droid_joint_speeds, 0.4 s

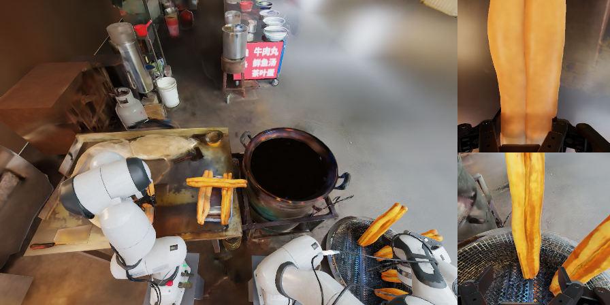R joints 30 -48 -116 -128 -12 160 -67, 158 -846 143, 61 -18 -77, -34 -94 -4, 89. L joints 14 11 18 -152 -1 153 16, 308 465 53, -16 -4 -99, 29 -96 0, 62. Camera -120 -38 1156, 62 2 -78, 4 -100 0

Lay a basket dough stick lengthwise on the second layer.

[0.01, -0.17, -0.02, 0.05, 0.00, 0.04, -0.09, 0.00, 0.00, 0.01, 0.00, 0.01, 0.00, 0.00, 0.00, 0.31]
